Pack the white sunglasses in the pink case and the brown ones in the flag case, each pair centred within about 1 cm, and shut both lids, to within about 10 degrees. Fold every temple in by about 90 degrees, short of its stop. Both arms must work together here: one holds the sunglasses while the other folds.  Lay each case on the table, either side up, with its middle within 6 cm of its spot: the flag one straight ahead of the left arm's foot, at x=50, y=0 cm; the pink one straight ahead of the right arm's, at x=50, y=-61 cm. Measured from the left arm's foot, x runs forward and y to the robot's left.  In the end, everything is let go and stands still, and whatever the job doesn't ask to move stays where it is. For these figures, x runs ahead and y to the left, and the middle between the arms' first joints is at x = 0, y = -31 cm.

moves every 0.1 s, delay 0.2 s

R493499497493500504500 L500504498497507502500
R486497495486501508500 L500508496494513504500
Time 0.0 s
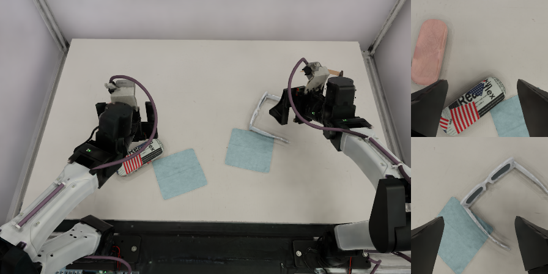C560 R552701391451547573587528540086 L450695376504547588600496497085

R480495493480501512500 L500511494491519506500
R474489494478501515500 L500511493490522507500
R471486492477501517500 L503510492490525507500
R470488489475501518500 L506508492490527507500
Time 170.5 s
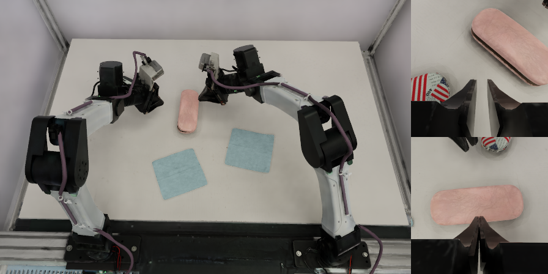C560 R491712406410541514516500599000 L463715408569549553561499421012

L500504499
L500504498
L500504499
L500504499
L500504499
L500504499
L500504499
L500504499
L500503499
L500503499
L500503499
L500503499
L500503499
R487505501501504500500 L500503499
R475510500501508500500 L500502499
R476510501501508500500 L500502500
R477520502499507500500 L500502500
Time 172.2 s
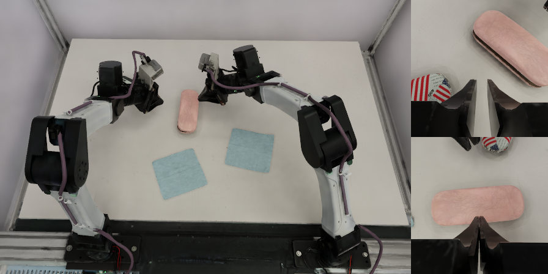C560 R490711406410540515516499599000 L463715408569549553561500421012

R485527506498506499500
R492529509498506498500
R497529510499506498500
R499522510501505499500
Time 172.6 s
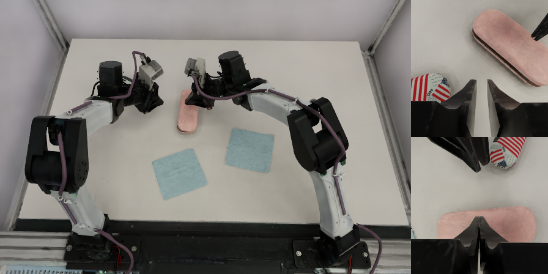C560 R481714404410540516517499599000 L463715408569549553561499421012

R498513508502504500500
R499514506501503500500
R500517504500503500500
R501519503500503499500
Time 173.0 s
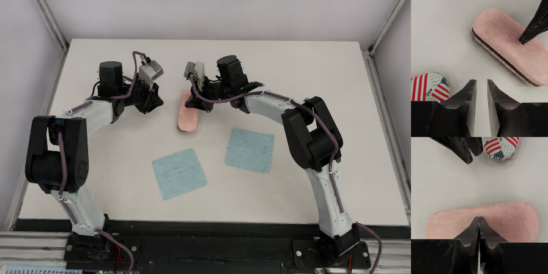C560 R480719406410540518519499598000 L463715408569549553561499421012

R502521502499503499500
R502522501499503499500
R502520501499503499500
R503519501499503499500
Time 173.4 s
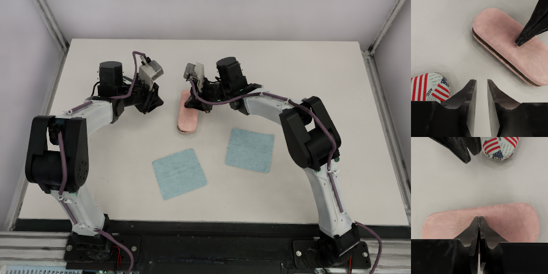C560 R480721406410539518519499598000 L463715408569549553561499421012

R503520500498503498500
R504519500498503498500
R504519500497503497500
R504519499497503497500
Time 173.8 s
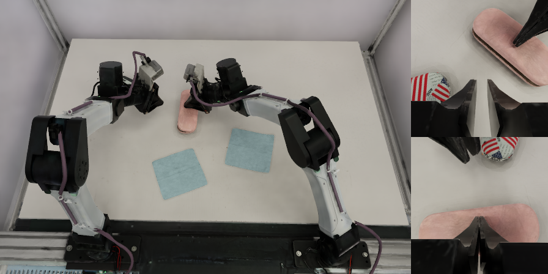C560 R479721407409538519519497598000 L463715408569549553561499421012

R504519499497503497500
R504519499497503497500
R505518499497503497500
R505517499497503497500
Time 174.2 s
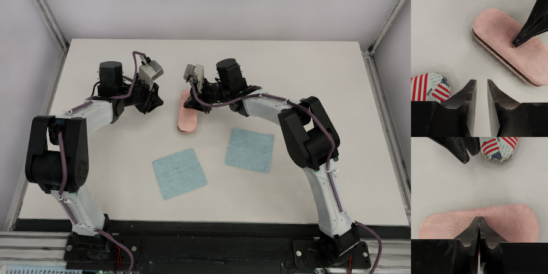C560 R479721407409538519519497598000 L463715408569549553561499421012

R505516498496502497500
R505515498496502497500
R506514498496502497500
R506512498496501497500
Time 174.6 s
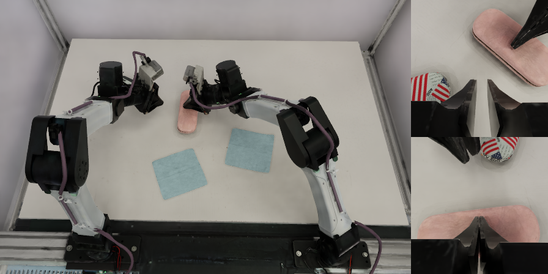C560 R479722407409537520520496598000 L463715408569549553561499421012

R506511498496501497500
R505511497496501497500
R504511496496501497500
R504510497496501497500
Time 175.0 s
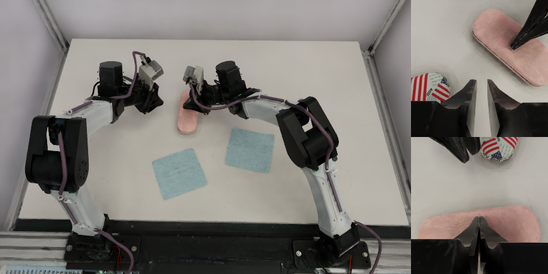C560 R478723407409537520520496598000 L463715408569549553561499421012

R503498497496501497540
R503485497496501497540
R505475497497501497540
R510465503498502498540
R511466505499510498540
R509467508500518498530
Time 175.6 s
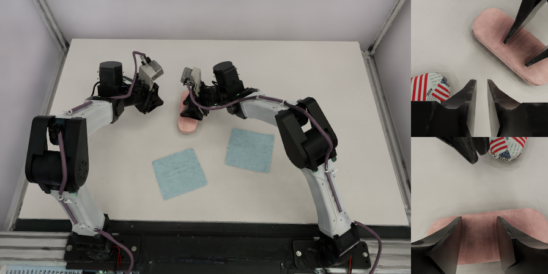C560 R477723404410540517519500598048 L463715408569549553561499421012

R507469512501525498509
R504469511501529499500
R502470512501531500500
R501470512501531501500
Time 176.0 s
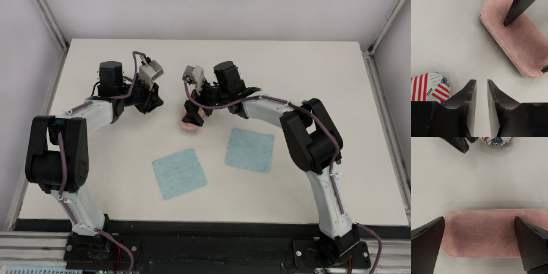C560 R481723404416547527533503594084 L463715408569549553561499421012

R501469511500532502500
R502470511500532502500
R503470510500532502500
R504470509500532502500
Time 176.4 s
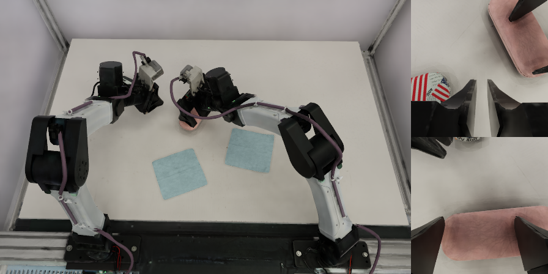C560 R481723406429552548557502582084 L463715408569549553561499421012

R504470508499532502500
R504470507499532502500
R503469508499532502500
R502470508499531502500
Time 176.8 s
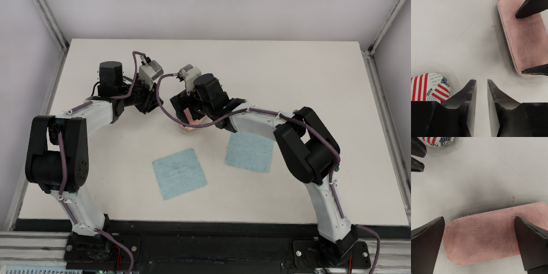C560 R482723407448556564578501562084 L463715408569549553561499421012

R498470509501531503500
R496471510502531503500
R496470510502531504500
R496470509502530504500
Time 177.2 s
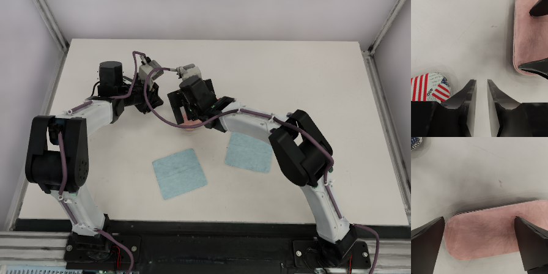C560 R484724407473563573593497537084 L463715408569549553561499421012

R496470508502530504500
R496470507503530504500
R495479506504522505500
R496488504505514506500
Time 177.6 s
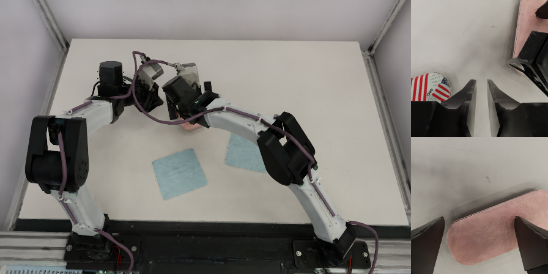C560 R485724409497566575599493510084 L463715408569549553561499421012

R496495502505507507500
R493501503504504507500
R492506503503501507500
R491506501501500508500
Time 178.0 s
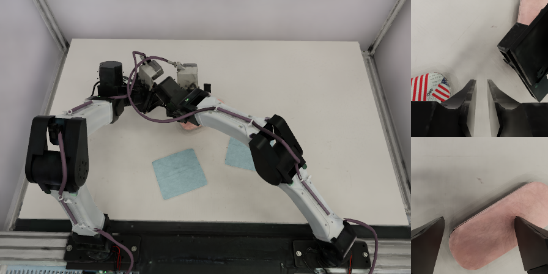C560 R485724409509564576600491495084 L463715408569549553561499421012

R490509500499499508500
R490512500498498508500
R490515500497498508500
R490518500496498508500
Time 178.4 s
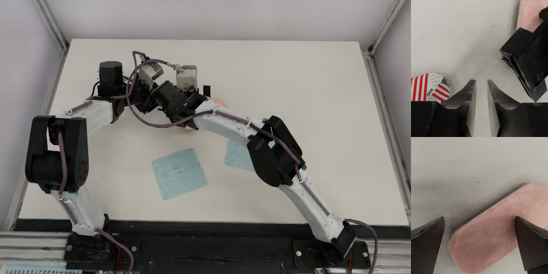C560 R486724410512559580599490492084 L463715408569549553561499421012

R490521499495497508500
R490524499495497508500
R490524499495497508500
R490524498494496508500
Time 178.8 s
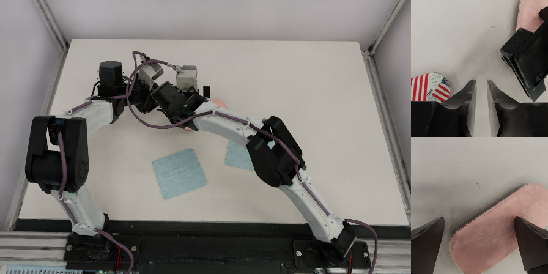C560 R486724410513557581599491491084 L463715408569549553561499421012

R490524497493496507500
R490525496492496507500
R491525495491495507500
R491525495491495507500
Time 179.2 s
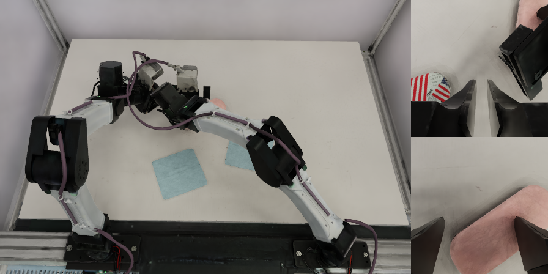C560 R485724411513555582599492490084 L463715408569549553561499421012

R491525495491495507500
R491525495491495507500
R491525495491495506500
R495509497496498503500
R499492499500500500500
R499477499496498503500
R497462499491495508500
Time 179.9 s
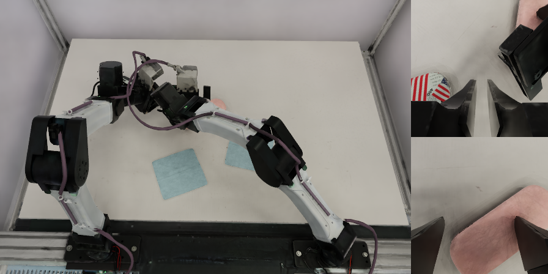C560 R485724411513555583599492489084 L463715408569549553561499421012

R506457495492494510500
R515452494498494512500
R524448490504495512500
R514444495507495513500
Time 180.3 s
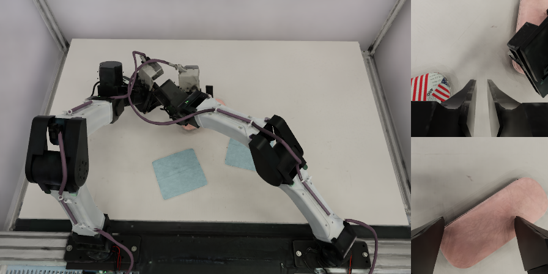C560 R488725408515562577599487492084 L463715408569549553561499421012

R510440500510495514500
R507437504513494516500
R515437499514494515500
R508437504514494514500
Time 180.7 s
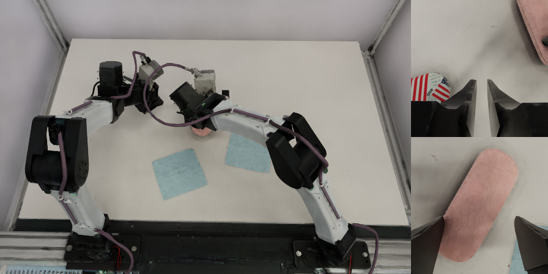C560 R502724400516567573599484493085 L463715408569549553561499421012

R508436506515495515500
R508437506516494515500
R516440499515493514500
R508439505515494515500
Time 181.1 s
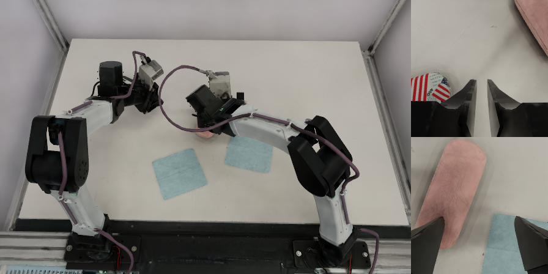C560 R511720395514566574599485495085 L463715408569549553561499421012

R506436508517494516500
R507438507517494516500
R516443500516493514500
R508444504515494513500
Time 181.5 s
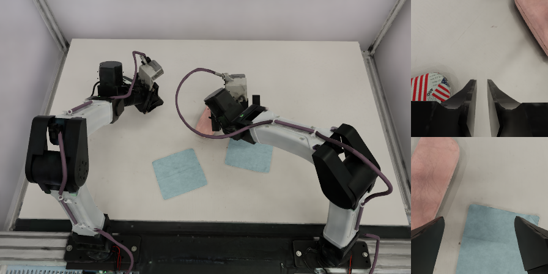C560 R520716391512565575599486496085 L463715408569549553561499421012

R508441506516494514500
R508442505517493514500
R518447498516493513500
R511448502515493512500
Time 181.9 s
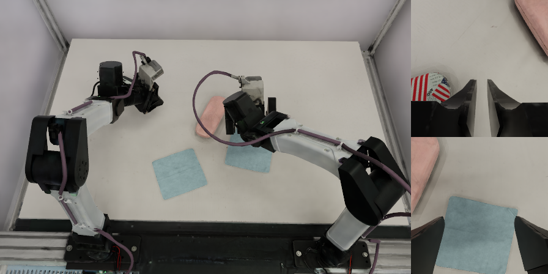C560 R530712387511563577599487497085 L463715408569549553561499421012

R510444504517493513500
R510445504517492512500
R520450498516492511500
R512450502515493510500
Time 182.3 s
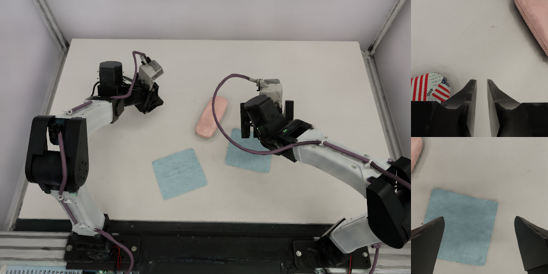C560 R540708382508562578599489499085 L463715408569549553561499421012

R511448502516492510500
R512451500515491509500
R520456495514492508500
R516455498514493508500
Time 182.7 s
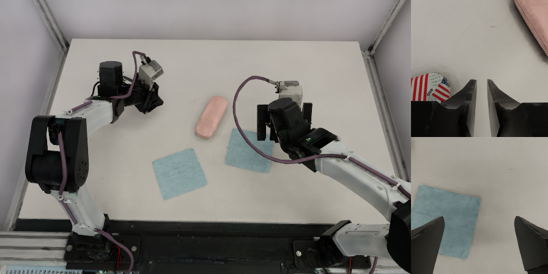C560 R549704378506559581600492499085 L463715408569549553561499421012

R510455499515492507500
R505460501514491506500
R506464500513491505500
R505462501513492506500
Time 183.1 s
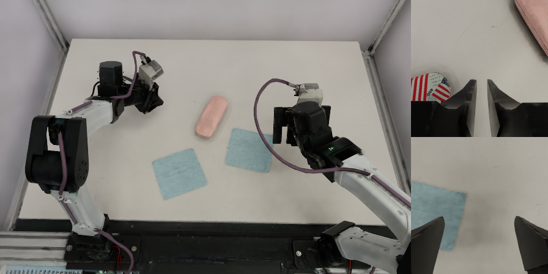C560 R558700374503557582600494500085 L463715408569549553561499421012

R501461503514492506500
R499462505514492505500
R497464505513493505500
R497464506513493505500
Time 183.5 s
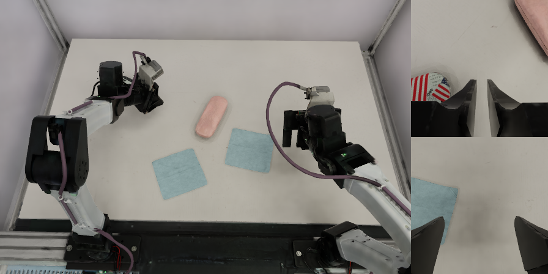C560 R563699371502557582600495501085 L463715408569549553561499421012

R498463506514493505500
R499461507515493505500
R496462508515494504500
R493463509515494504500
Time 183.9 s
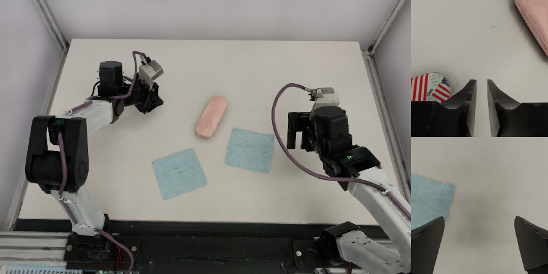C560 R566699370501557582600495502085 L463715408569549553561499421012

R490464510514494504500
R491465510514494504500
R490464511515494504500
R490463511515494504500
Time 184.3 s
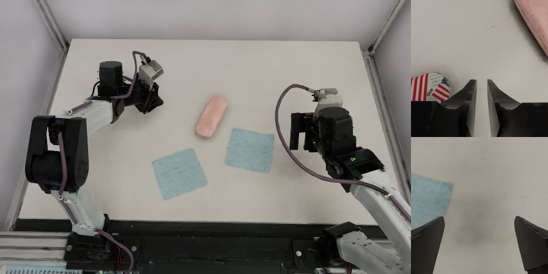C560 R567699369501557582600495502085 L463715408569549553561499421012

R491464512514495504500
R493469512513497504500
R494476512510498503500
R497480510508499503500
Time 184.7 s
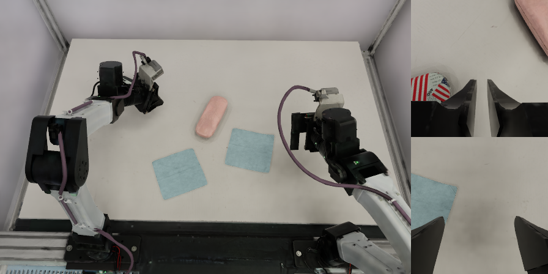C560 R565695369496553585600497506085 L463715408569549553561499421012

R498484508506500502500
R500490505503501501500
R500496502
hold
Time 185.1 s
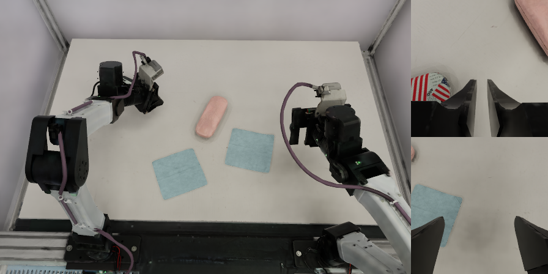C560 R564691371494547588600498508085 L463715408569549553561499421012

R501504499
R502504499
R502504499
R502504499
R501504498
R501503498
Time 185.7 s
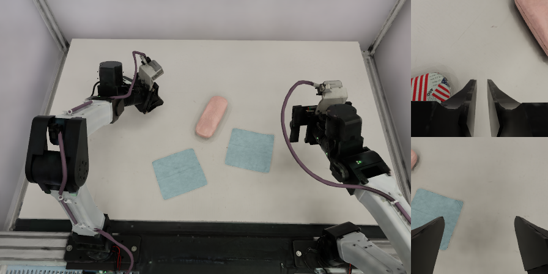C560 R564689372493545589600499508085 L463715408569549553561499421012

R501502498
R501503498
R501502499
hold
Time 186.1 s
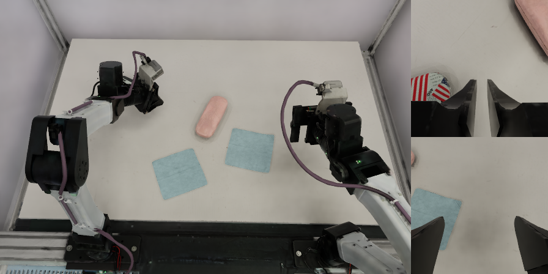C560 R564689372495546589600498507085 L463715408569549553561499421012

hold
hold
hold
hold
